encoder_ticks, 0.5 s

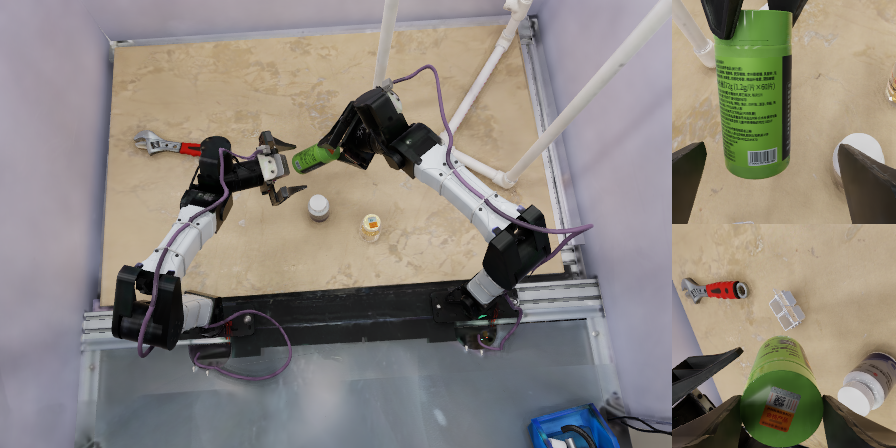R joints 36 94 83 -36 -7 68, 327 1 213, 47 50 -73, -31 -68 -66, 49. L joints -17 77 41 11 54 34, 303 82 178, 27 -93 -24, -95 -22 -21, 86. Camera -123 19 1215, 27 -1 -96, -6 -100 -1
2462,3113,2988,1644,1972,2822,49,1859,2920,2512,2176,2668,2433,86

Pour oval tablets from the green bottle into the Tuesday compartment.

2462,3113,2988,1641,1972,2822,5,1794,3004,2557,2272,2592,2385,87
